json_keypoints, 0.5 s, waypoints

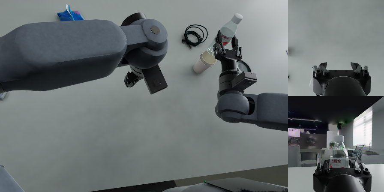R 598 -262 238, 98 -17 6, -17 -99 1, 56. L 449 57 122, 21 -20 -96, -33 91 -26, 75. Camera 152 205 696, 37 -24 -90, -9 -97 22
{"right": {"points": [479.8, -242.5, 231.0, 604.3, -225.2, 237.9, 591.6, -299.8, 238.5]}, "left": {"points": [423.6, 80.9, 236.8, 433.6, 100.7, 109.6, 465.0, 14.1, 134.3]}}

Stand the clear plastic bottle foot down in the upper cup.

{"right": {"points": [472.6, -250.2, 204.1, 594.8, -233.3, 225.8, 583.5, -304.4, 225.9]}, "left": {"points": [423.6, 81.0, 236.9, 433.7, 101.0, 109.6, 465.1, 13.9, 134.5]}}
